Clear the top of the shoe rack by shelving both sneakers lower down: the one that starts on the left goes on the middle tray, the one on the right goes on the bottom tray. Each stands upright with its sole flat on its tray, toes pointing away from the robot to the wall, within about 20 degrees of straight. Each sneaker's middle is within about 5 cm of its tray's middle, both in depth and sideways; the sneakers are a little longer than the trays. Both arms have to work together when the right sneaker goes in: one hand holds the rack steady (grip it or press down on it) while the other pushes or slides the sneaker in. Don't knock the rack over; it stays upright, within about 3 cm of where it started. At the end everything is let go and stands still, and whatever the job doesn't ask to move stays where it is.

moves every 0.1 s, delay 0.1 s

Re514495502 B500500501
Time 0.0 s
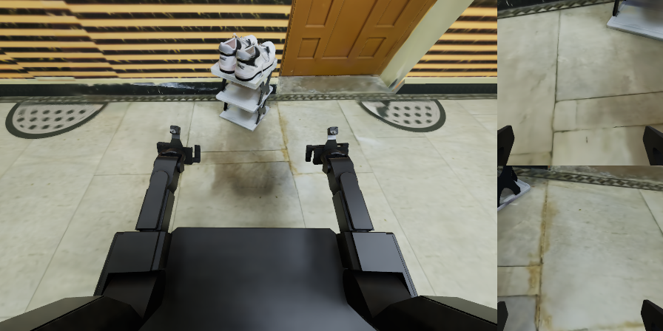C559 R577629351510551585599485497099e582607232 L438630350491554584599514501099e433607232

Re528490506 L498502500
R499500500499497498500e537486509 L498502500
R500500500499498498500e536484511 L498501499
R497498502e533483515
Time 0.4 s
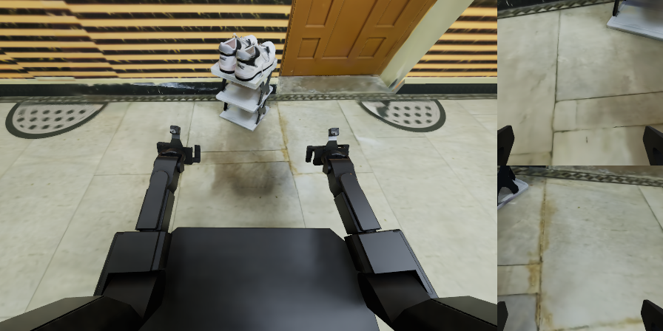C559 R578630350511552585599486495099e590604234 L438630350491554584599514501099e433607232

R495496504500497498500e532482517
R495498502e534479519
R501501498e537475519
R502501497e536473521
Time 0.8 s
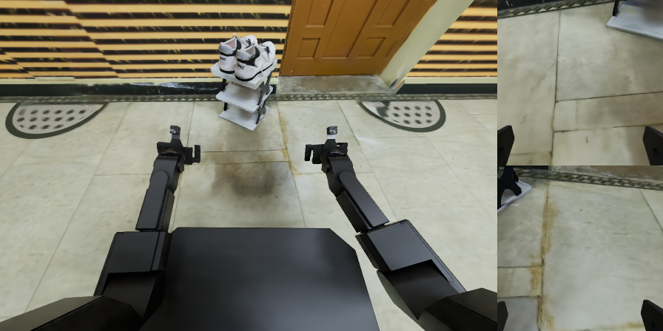C559 R576629351510551585599486497099e600598240 L438630350491554584599514501099e433607232

R501502497e533471524
R502502497e531470526
R504504496e524475521
R505504496
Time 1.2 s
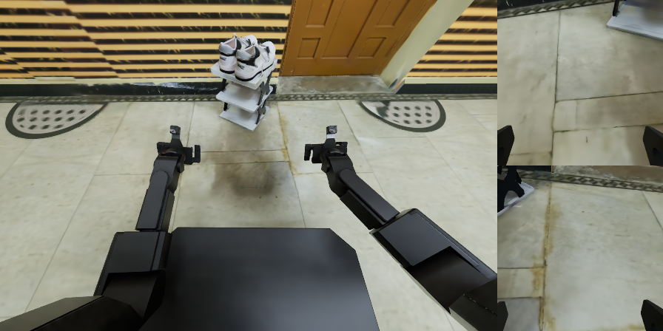C559 R576628352509551586599485499099e609591246 L438630350491554584599514501099e433607232

R504505496
R504504496
R505501499
R504500500
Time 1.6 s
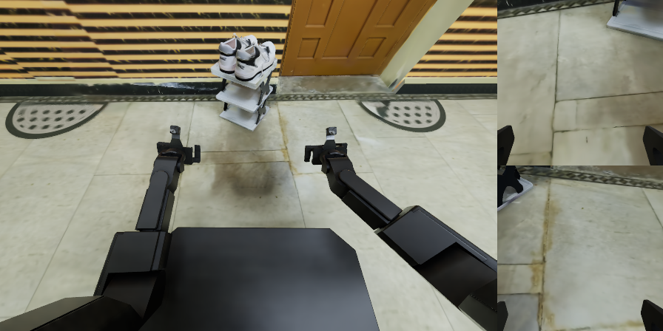C559 R576629351510552585599485498099e611589248 L438630350491554584599514501099e433607232

hold
hold
hold
hold
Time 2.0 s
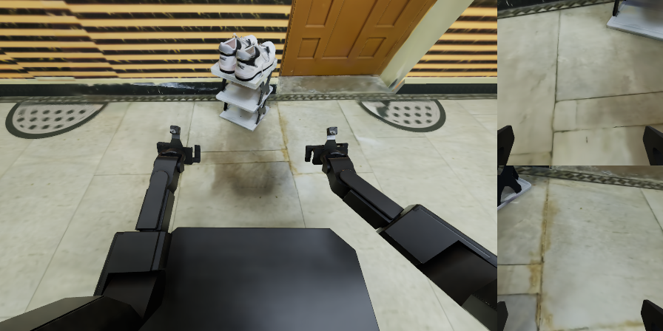C559 R577629350510552585599485498099e612588249 L438630350491554584599514501099e432607233

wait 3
B503504499
B506508497
B509512496
B511516496
B512517496
B512517496
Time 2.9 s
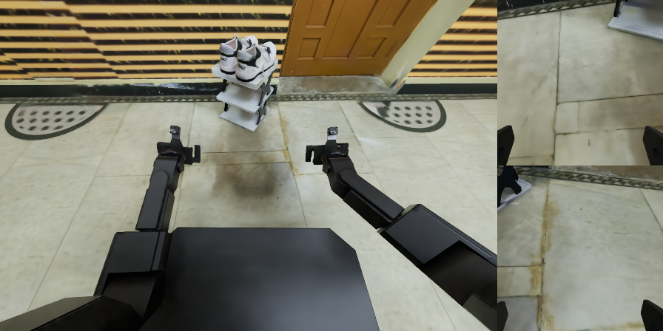C559 R577629351510552585599485498099e613588249 L438630350491554584599514501099e433607232

B512517495
B512517495
B512517495
B512517495
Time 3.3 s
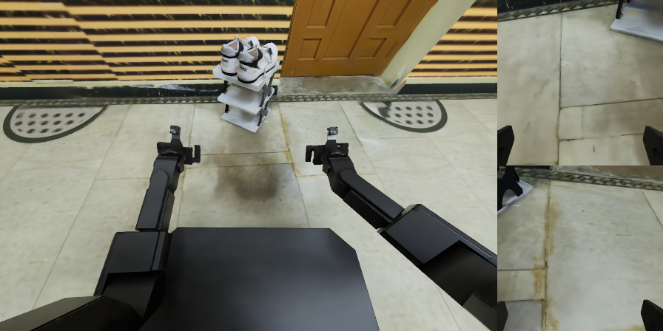C559 R577629351510552585599485498099e613588249 L438630350491554584599514501099e433607232

B512517495
B512516495
B512516495
B512516495
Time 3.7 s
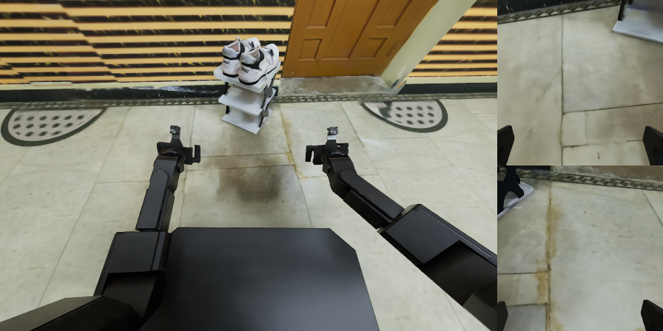C559 R577629351510552585599485498099e613588249 L438630350491554584599514501099e433607232

B512517495
B512517495
B512517495
B513517495
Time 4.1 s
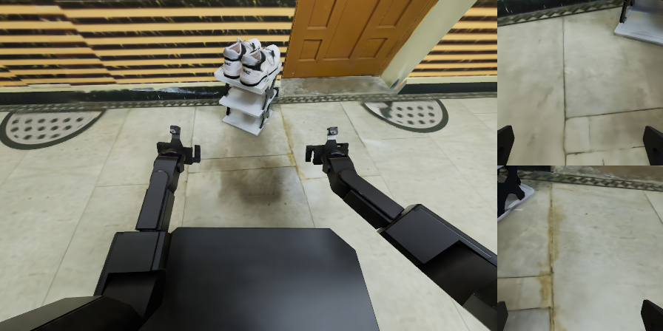C559 R577629351510552585599485498099e613588249 L438630350491554584599514501099e433607232

B513517495
B513517495
B512517495
B512517495
